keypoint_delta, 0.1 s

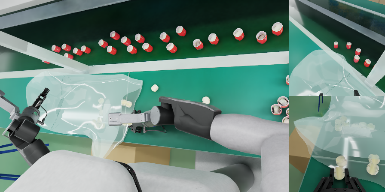R -540 847 97, -82 57 0, 0 0 100, 22. L -858 661 198, -52 64 57, 74 0 67, 70. Camera 866, -48 85 20, 87 49 0

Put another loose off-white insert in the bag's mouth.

R479498506499500510499500490
